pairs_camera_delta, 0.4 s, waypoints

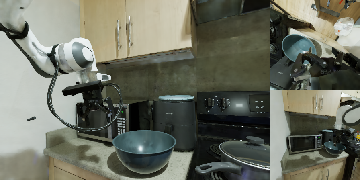R -151 143 566, 20 98 7, -98 19 12, 87. Camera 366, -3 -100 0

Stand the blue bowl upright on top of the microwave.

position x=+48 y=+65 z=+57 rotation rx=-5.7 ry=-16.2 rz=-5.0
